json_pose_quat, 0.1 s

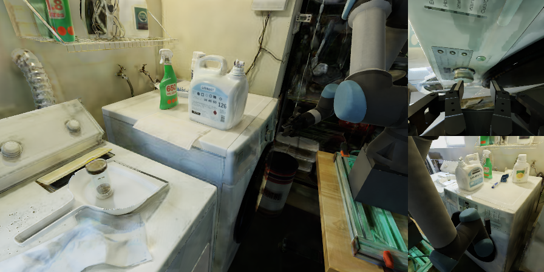R 329 -249 44, 62 74 -25, -16 -19 -97, 41. Camera 331 713 484, 36 -79 -49, -90 -43 3
{"arm": {"position": [0.329, -0.249, 0.044], "rotation": [0.577, -0.742, 0.270, -0.209], "gripper": 0.041}}

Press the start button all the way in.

{"arm": {"position": [0.304, -0.261, 0.057], "rotation": [0.572, -0.746, 0.269, -0.209], "gripper": 0.081}}
